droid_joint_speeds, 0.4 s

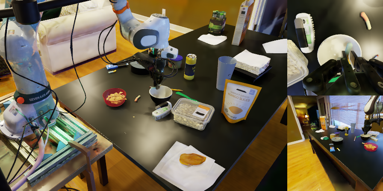R joints -30 25 5 -130 -2 156 -5, 484 -224 96, 1 1 -100, 31 95 2, 15. Camera -312 -816 716, 63 53 -57, 65 -76 0

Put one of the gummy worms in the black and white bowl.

[-0.01, 0.01, 0.01, 0.00, -0.01, 0.01, 0.01, 1.00]
